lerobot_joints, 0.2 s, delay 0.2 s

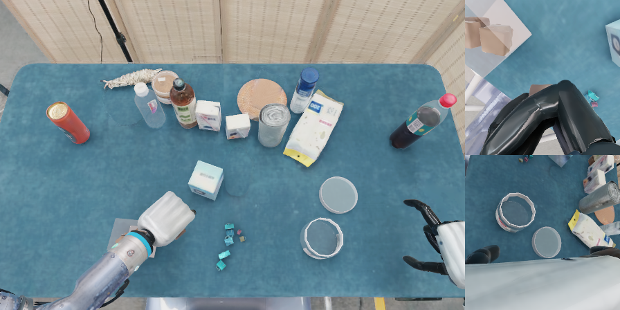R joints 7 -54 2 -104 -92 84 1, 329 -351 227, 33 56 -75, 88 10 46, 102, tips -16 72 136, -21 160 137, -27 79 86, -39 82 70, -56 79 65. L joints -56 -70 -12 -128 21 54 79, 334 130 121, -15 2 -99, 71 -69 -12, 30, tips 8 97 112, 27 125 138, 30 80 88, 41 83 68, 58 79 64. Camera 235 -11 846, 36 2 -93, 4 -100 0
{"right_j1.pos": 6.9, "right_j2.pos": -53.9, "right_j3.pos": 2.4, "right_j4.pos": -103.9, "right_j5.pos": -92.1, "right_j6.pos": 83.6, "right_j7.pos": 0.9, "right_grip.pos": 100, "right_thumb_x.pos": -15.6, "right_thumb_y.pos": 71.8, "right_thumb_z.pos": 135.6, "right_index_x.pos": -21.0, "right_index_y.pos": 160.3, "right_index_z.pos": 136.7, "right_middle_x.pos": -26.8, "right_middle_y.pos": 78.8, "right_middle_z.pos": 86.4, "right_ring_x.pos": -39.3, "right_ring_y.pos": 82.1, "right_ring_z.pos": 70.3, "right_little_x.pos": -56.0, "right_little_y.pos": 78.8, "right_little_z.pos": 64.8, "left_j1.pos": -55.8, "left_j2.pos": -69.7, "left_j3.pos": -12.4, "left_j4.pos": -127.7, "left_j5.pos": 21.1, "left_j6.pos": 54.2, "left_j7.pos": 78.8, "left_grip.pos": 29, "left_thumb_x.pos": 8.3, "left_thumb_y.pos": 96.9, "left_thumb_z.pos": 112.2, "left_index_x.pos": 27.4, "left_index_y.pos": 125.0, "left_index_z.pos": 138.1, "left_middle_x.pos": 30.3, "left_middle_y.pos": 79.7, "left_middle_z.pos": 87.8, "left_ring_x.pos": 40.8, "left_ring_y.pos": 82.7, "left_ring_z.pos": 68.3, "left_little_x.pos": 57.5, "left_little_y.pos": 78.8, "left_little_z.pos": 64.3}

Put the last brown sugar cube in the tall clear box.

{"right_j1.pos": 6.9, "right_j2.pos": -53.9, "right_j3.pos": 2.4, "right_j4.pos": -103.9, "right_j5.pos": -92.1, "right_j6.pos": 83.6, "right_j7.pos": 0.9, "right_grip.pos": 100, "right_thumb_x.pos": -15.6, "right_thumb_y.pos": 71.8, "right_thumb_z.pos": 135.6, "right_index_x.pos": -21.0, "right_index_y.pos": 160.5, "right_index_z.pos": 136.7, "right_middle_x.pos": -26.8, "right_middle_y.pos": 78.8, "right_middle_z.pos": 86.4, "right_ring_x.pos": -39.2, "right_ring_y.pos": 82.1, "right_ring_z.pos": 70.3, "right_little_x.pos": -55.9, "right_little_y.pos": 78.8, "right_little_z.pos": 64.8, "left_j1.pos": -48.6, "left_j2.pos": -48.8, "left_j3.pos": -15.1, "left_j4.pos": -126.6, "left_j5.pos": 29.3, "left_j6.pos": 29.7, "left_j7.pos": 70.7, "left_grip.pos": 0, "left_thumb_x.pos": 8.3, "left_thumb_y.pos": 96.9, "left_thumb_z.pos": 112.2, "left_index_x.pos": 27.4, "left_index_y.pos": 125.0, "left_index_z.pos": 138.1, "left_middle_x.pos": 30.3, "left_middle_y.pos": 79.7, "left_middle_z.pos": 87.8, "left_ring_x.pos": 40.8, "left_ring_y.pos": 82.7, "left_ring_z.pos": 68.3, "left_little_x.pos": 57.5, "left_little_y.pos": 78.8, "left_little_z.pos": 64.3}
